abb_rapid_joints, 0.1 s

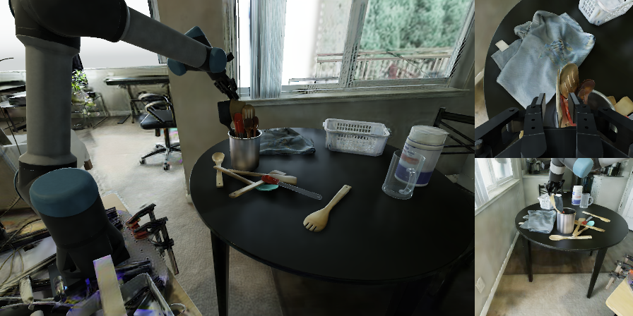R joints -168 -71 91 -137 -107 10, 676 207 293, 49 -20 -85, -9 -98 18, 30. Camera 10 -574 518, 58 67 -46, 75 -67 -3
MoveAbsJ [-167.8,-71.1,90.6,-136.8,-107.4,10.4], vmax, fine, tool0;
g_MoveTo 30.2;

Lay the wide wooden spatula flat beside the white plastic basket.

MoveAbsJ [-169.0,-68.3,91.2,-140.3,-106.6,9.2], vmax, fine, tool0;
g_MoveTo 30.1;
